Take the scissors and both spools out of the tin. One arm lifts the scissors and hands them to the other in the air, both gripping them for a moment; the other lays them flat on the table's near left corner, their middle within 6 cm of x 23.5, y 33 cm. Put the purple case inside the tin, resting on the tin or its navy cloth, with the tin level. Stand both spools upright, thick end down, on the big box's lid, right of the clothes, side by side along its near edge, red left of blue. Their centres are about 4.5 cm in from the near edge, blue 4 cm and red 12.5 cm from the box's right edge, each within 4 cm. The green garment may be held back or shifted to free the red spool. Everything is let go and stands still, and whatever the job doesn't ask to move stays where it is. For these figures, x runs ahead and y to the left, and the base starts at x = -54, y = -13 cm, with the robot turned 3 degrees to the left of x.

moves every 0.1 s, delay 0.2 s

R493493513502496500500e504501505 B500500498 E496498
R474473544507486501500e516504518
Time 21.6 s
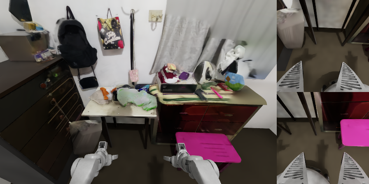C537 R562720342499587549600500501118e555611227 L446718341499587548600501501119e439611225 E500536

R454449574512474500500e532506535
R449434583513465497500e545503550
R457434571511461493500e554497558
R478445550508463489500e557489558
R502460531504469487500e554482552
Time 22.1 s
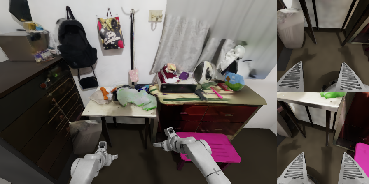C537 R539701367476580555591498542118e567612239 L446718341499587548600501501119e439611225 E500536

R518473519501478487500e544480541
R521484513500488491500e528485527
R514492508500496496500e512493512
R505498503
hold
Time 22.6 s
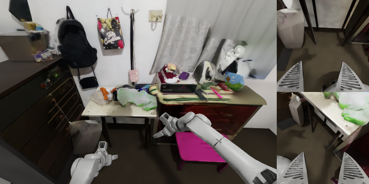C537 R537686377467583546565484575118e587606259 L446718341499587548600501501119e439611225 E500536

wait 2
R494495504501496500500e502498505
R480482513502489501500e504492519
R466464524504480501500e508483535
R466450530505472500500e511474548
R479444527505469497500e513465553
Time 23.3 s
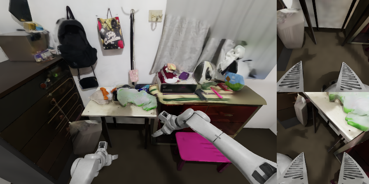C537 R534684377464583543559484579118e589604263 L446718341499587548600501501119e439611225 E500536

R498445521503470494500e514460551
R515451515502474491500e513459544
R524459513502480491500e511464534
R520472509501488494500e507476521
R510485507501495497500e503489510
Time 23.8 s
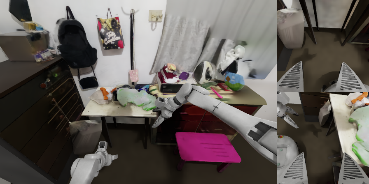C537 R526662382452586520507481598118e595588286 L446718341499587548600501501119e439611225 E500536

R502495503
hold
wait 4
L508494511501503499500e496500507
L530478538504511495500e484499525
L556456565507522491500e469495549
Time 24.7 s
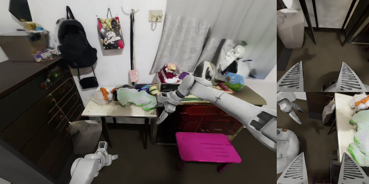C537 R529656384455588517498480598118e596582291 L446718341499587549600501500119e437610227 E500536

L564438572507529491500e458486567
L556430561504533493500e451474577
L536432542501532496500e449461578
L510439523497528499500e452451569
L488450509494521502500e459448556
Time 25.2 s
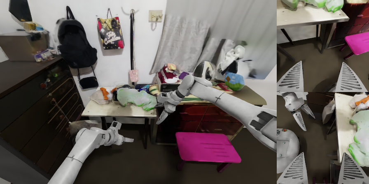C537 R529656384455588517498480598118e596582291 L475697364533582548591487460119e423606249 E500536

L477461503494514503500e468453540
L478474502496507503500e480468522
L486488504e491486509
L496496502
hold
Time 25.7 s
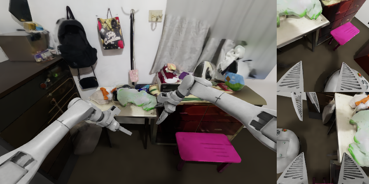C537 R529656384455588517498480598118e596582291 L475675367546585526572482433119e406585273 E500536

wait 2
L505496502501502499500e500498503
L515485509503507499500e500492511
L529469518507513499500e500482522
L535454526510518500500e500472531
L538445526512522500500e500463535
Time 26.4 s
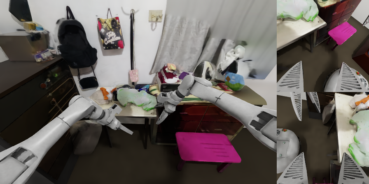C537 R529656384455588517498480598118e596582291 L480672368548584524567482428119e405581277 E500536

L532442523512524502500e499456536
L523443516511525504500e499450534
L512446512510524505500e498448529
L501452508508522506500e498448522
L492459504506518507500e498452517
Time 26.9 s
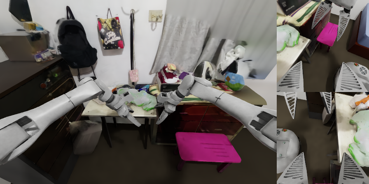C537 R529656384455588517498480598118e596582291 L496650372554583514531496405119e405563292 E500536

L487465503505515507500e497458511
L487473502504511505500e497468506
L491482504503506503500e498480503
L496490503501503501500e499491501
L500495502
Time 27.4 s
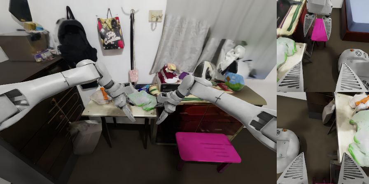C537 R529656384455588517498480598118e596582291 L492636371547588505504504400119e404544299 E500536

L501499502
hold
hold
hold
hold
hold
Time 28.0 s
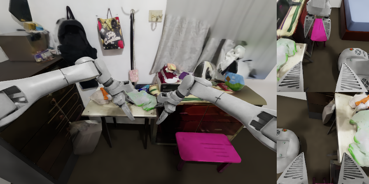C537 R529656384455588517498480598118e596582291 L491634372547588504502504400119e405542300 E500536

hold
B505499501
B510499502
B515499502
B519498502
B520498503
B521497503
B521497504
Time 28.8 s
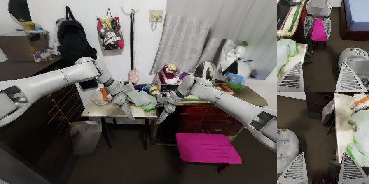C535 R529650388455588518500480598118e594576293 L490628376547588504500504400119e402536306 E500536

B521497504
B521497504
B521497504
B521497504
B521497504
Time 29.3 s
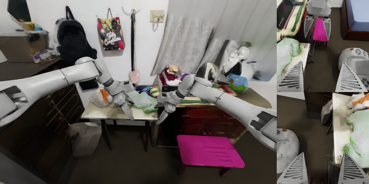C536 R529654386455588518499480598118e595580292 L491632374547588504501504400119e403539303 E500536

B522497503
B522496503
B522496504
B521496504
B521497504
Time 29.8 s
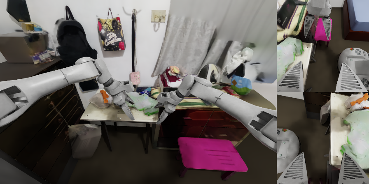C536 R531652387455588517499480598118e597578293 L493630375547588504501504400119e406538303 E500536

B521497504
B521497503
B521497503
B521497504
B521497504
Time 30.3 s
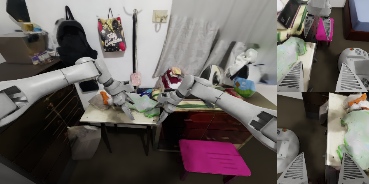C536 R528655386455588517499480598118e595581293 L490633375547588504501504400119e403541303 E500536

B521497504
B521497504
B521497504
B521496503
B521496503
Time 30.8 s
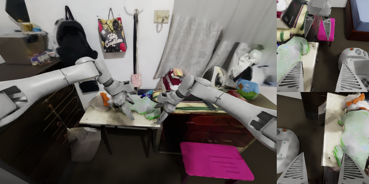C536 R531652389455588517499480598118e597578294 L493630377547588504501504400119e405537305 E500536

B522496503
B522497504
B522497504
B521497504
B521497504
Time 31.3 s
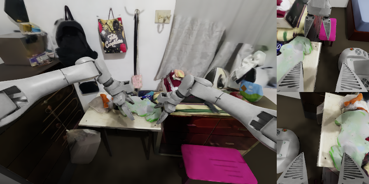C536 R529652389455588517499480598118e596578295 L491630377547588504502504400119e404538305 E500536

B521497504
B521497503
B521497504
B521496504
B521496504
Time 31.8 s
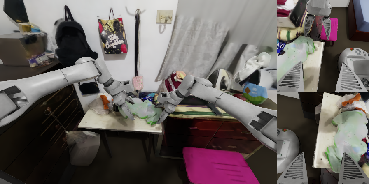C536 R528653382455588517499480598118e594579289 L490631370547588504501504400119e403538299 E500536

B521496504
B521497503
B521497503
B521497504
B521497504
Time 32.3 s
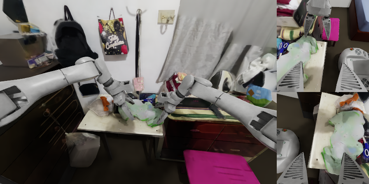C536 R528652389455588517499480598118e594578295 L490630377547588504501504400119e403537306 E500536

B521497504
B521497504
B521497504
B521497503
B522496503
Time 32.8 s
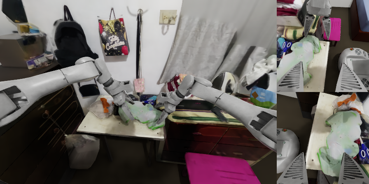C535 R531651392455588517499480598118e598577298 L493629380547588504501504400119e406536308 E500536

B522496503
B522496504
B521497504
B521497504
B521497504
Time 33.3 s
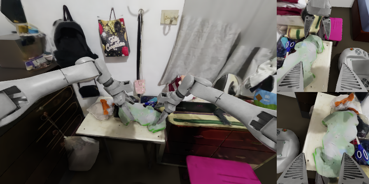C536 R528652387455588517499480598118e594578293 L490630375547588504501504400119e403537304 E500536

B521497504
B521497504
B521497504
B521497504
B521497503
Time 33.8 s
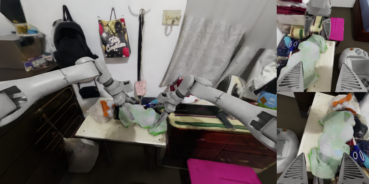C536 R530652387455588517499480598118e596578293 L492631375547588504501504400119e404538304 E500536

B521497503
B521497503
B521497504
B521497504
B521497504
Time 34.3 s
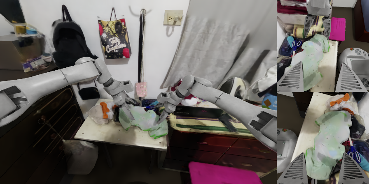C537 R529653386455588518499480598118e595579292 L491631375547588504501504400119e404539303 E500536

B521497504
B521497504
B521497504
B521497504
B521497503
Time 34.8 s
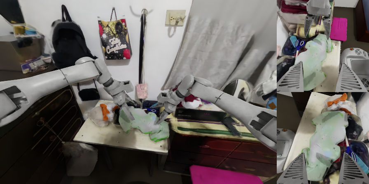C536 R531652387455588518499480598118e597578293 L493630375547588504501504400119e405538304 E500536

B521498503
B521498504
B522498504
B522498504
B522498504
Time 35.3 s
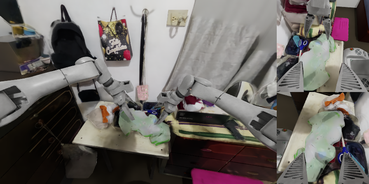C535 R531651388455588518500480598118e596577293 L493629377547588503500504400119e405536307 E500536

B522498504
B521498504
B521499503
B521499503
B521499504
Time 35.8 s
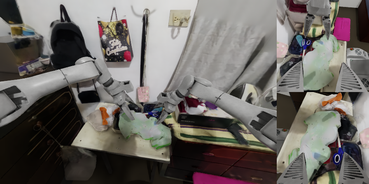C536 R530652386455588518499480598118e596578292 L492630375547588504501504400119e404538303 E500536

B521499504
B521499504
B522499504
B522499504
B522499503
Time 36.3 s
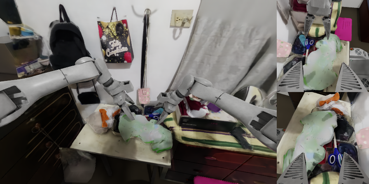C536 R531653387455588517498480598118e599579294 L493632374546588505502504400119e407539302 E500536

B522500503
B521500503
B521500504
B521500504
B521499504
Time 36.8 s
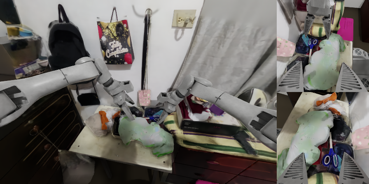C536 R530657388455588517499480598118e596583294 L492635377547588504501504400119e405543305 E500536

B521499504
B517500503
B512500502
B507501501
hold
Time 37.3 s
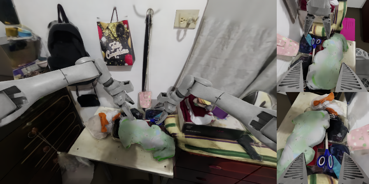C536 R530652386455588518499480598118e596578292 L492630374547588504501504400119e405538303 E500536

hold
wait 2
R498505502500500500493 L503504502501500500493
R495510504500501500493 L505508505501500500493
R493513505500501500486 L506510505500500500486
R492513505500500500486e495496507 L506511505500500500486
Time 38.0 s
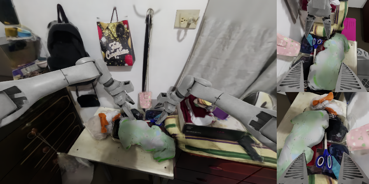C536 R531655390455587517500480598113e596580296 L494632379547588505501505400114e406540307 E500536

R493513505500500500486e495495508 L507511505500500500486
R495507509500500500486 L507511505500500500486e509497507
R492509506500500500486 L507511505500500500486e509496508
R491511505500500501486 L508505508500500500486
R492513505500500500486 L508506506500500500486
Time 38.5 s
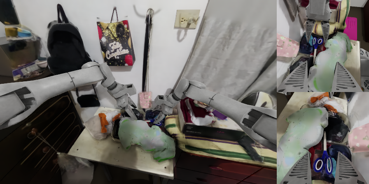C536 R528661392455588517500481598086e593579298 L496638380546589505501504400087e409541309 E500536

R493513505500500500486 L508508505500500499486
R492511506500500500486e491497507 L507510506500500500486
R493512506500500500486e491496507 L507511505500500500486
R492508507500500500486 L508511503500500500486
R492510504500500500486 L507514501500500500486
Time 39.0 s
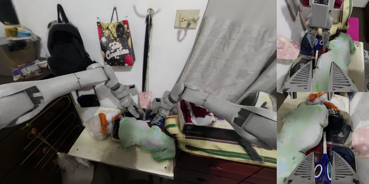C536 R524668394455588517500482598054e588580300 L500642384547588505502505400054e414542312 E500536

R491512503500500501489 L507515500500500500489
R492513502500500500495 L506515500500500500495
R492514502 L506515500
R492513503 L507515500
R492513503 L507514500e510503504
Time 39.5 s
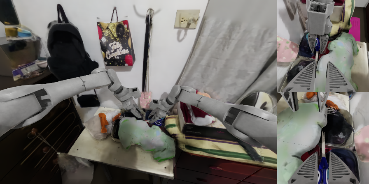C536 R521674396455588517501482598035e582580302 L503648385547588505502505400035e418545314 E500536

R492513502 L507514500
R495508501 L506506501
R498502501 L503502500
L501501498
L501501498
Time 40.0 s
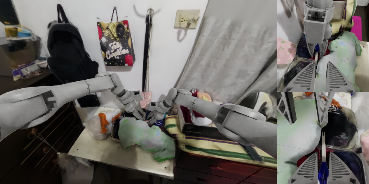C536 R518679397455588516501482598035e575581304 L506653386547588506502505400035e421546315 E500536

R500501501501500500493 L501501498
R500501501501500500493 L501501498
R501502499500500500486
R501501499500500500486
R501501499500500500487
R500501500500500500491
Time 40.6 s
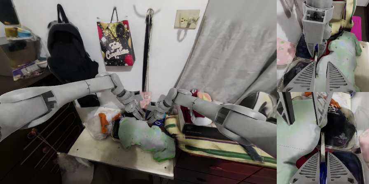C536 R518679397455588517501481598018e576581303 L506653386547588505502505400035e421546315 E500536

R500501500500500500492
R500500500500500500492
R500500500500500500495
hold
R500494501
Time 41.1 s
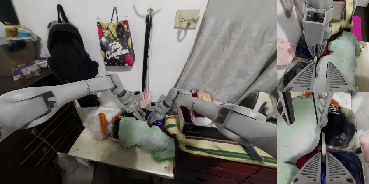C536 R518679397455588517501481598012e576581303 L506653385547588505502505400035e421546315 E500536

R500488501
R501484501
R501483502
R500482502
R499481502
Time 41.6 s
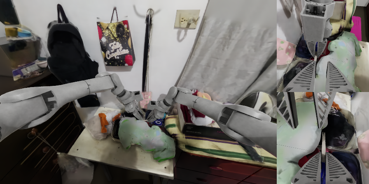C536 R518675397455588517500481598012e579580303 L506653385547588505502505400035e421546315 E500536

R499481502
R499482502
R499485498502500500490
R499488494504499500490
R500493491504499500490
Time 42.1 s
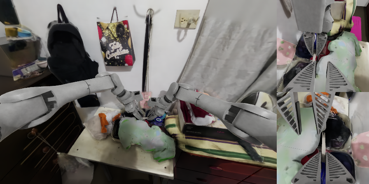C536 R518668397456588517500481598012e583579303 L506653385547588505502505400035e421546315 E500536

R502495492504500499490
R502496494503500500490e517499493
R501496494503500500490e515499494
R501494495503500499490
R500495494503499500490
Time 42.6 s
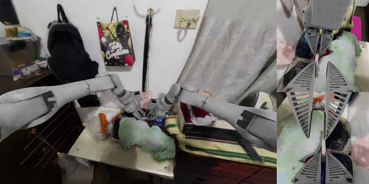C536 R517665393456587523499474597012e592580298 L506653385547588505502505400035e421546315 E500536

R501496496503500500490
R502496496502500500490
R501496496502500499490
R501496498
R500497498502500500490
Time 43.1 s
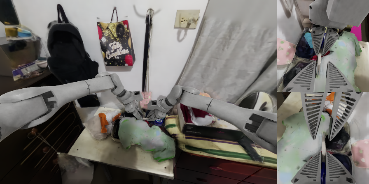C536 R517663390456586526497470595012e597581295 L506653385547588505502505400035e421546315 E500536

R501497498
R501497498
R501496500
R500496501
R500496500
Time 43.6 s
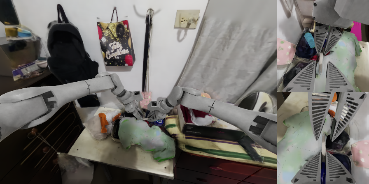C536 R517661388456586528497468595012e599581293 L506653385547588505502505400035e421546315 E500536

R500496500
R500496500
R500497499
R500497499
R500497499
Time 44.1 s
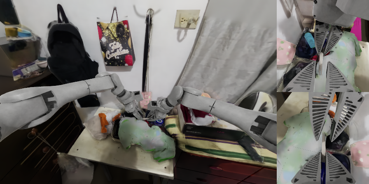C536 R517660388456585528497467594012e599581293 L506653385547588505502505400035e421546315 E500536

R500496499
R500496499
R499496499
R499497499
R499497499
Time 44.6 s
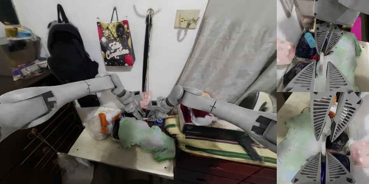C536 R517659387457586528497467594012e600580293 L506653385547588505502505400035e421546315 E500536

R500498500
hold
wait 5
L502506501
L505511502500501500500
L508514501
